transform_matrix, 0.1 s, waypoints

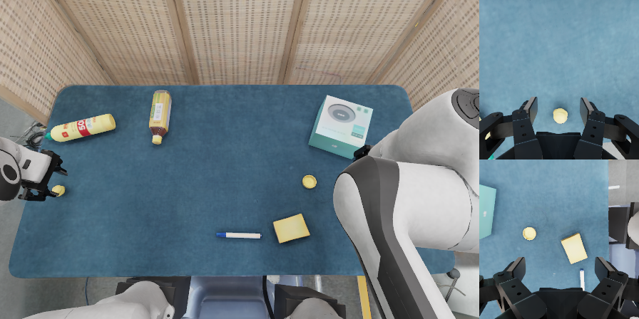R 322 -254 311, -2 1 -100, -100 2 2, 85. L 313 519 152, 0 1 -100, -100 9 0, 53. Camera 162 -13 867, 35 3 -93, 9 -100 1
right matrix: -0.023 -1.000 -0.015 0.322 -1.000 0.023 0.005 -0.254 -0.005 0.016 -1.000 0.311; gripper: 0.085
left matrix: -0.090 -0.996 -0.001 0.313 -0.996 0.090 0.006 0.519 -0.006 0.002 -1.000 0.152; gripper: 0.053

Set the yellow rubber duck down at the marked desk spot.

left matrix: -0.073 -0.997 0.004 0.313 -0.997 0.073 0.009 0.559 -0.010 -0.003 -1.000 0.126; gripper: 0.051
